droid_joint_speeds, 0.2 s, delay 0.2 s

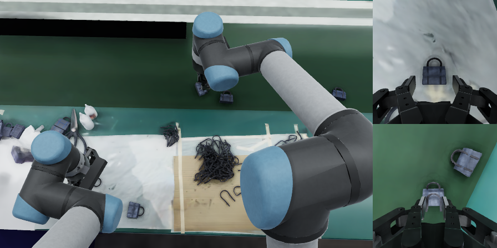R joints -164 -49 78 -119 -90 86, 658 23 54, 0 0 -100, -94 -34 0, 26. L joints -193 -95 146 -142 -90 101, 331 367 42, 0 0 -100, -91 41 0, 60. Camera 121 65 988, 38 1 -93, 3 -100 0

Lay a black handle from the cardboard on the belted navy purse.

[0.01, 0.04, 0.01, -0.05, 0.00, 0.01, 1.00, 0.00, 0.16, 0.05, -0.21, 0.00, 0.00, 0.30]
